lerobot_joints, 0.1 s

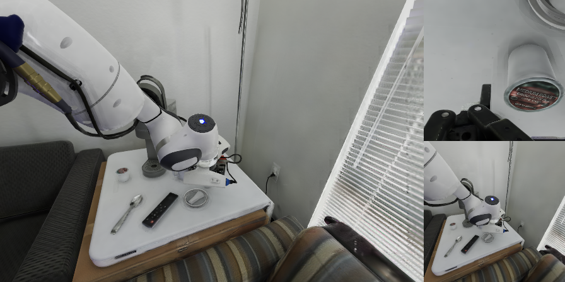R joints -13 65 11 -75 24 162 -59, 813 -54 46, 42 21 -88, -44 90 0, 75. Camera 338 -370 500, 76 48 -45, 55 -83 3
{"j1.pos": -13.0, "j2.pos": 65.3, "j3.pos": 10.8, "j4.pos": -75.0, "j5.pos": 23.8, "j6.pos": 161.6, "j7.pos": -58.8, "grip.pos": 84}

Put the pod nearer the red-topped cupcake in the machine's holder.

{"j1.pos": -13.0, "j2.pos": 65.3, "j3.pos": 10.8, "j4.pos": -75.0, "j5.pos": 23.8, "j6.pos": 161.6, "j7.pos": -58.8, "grip.pos": 39}
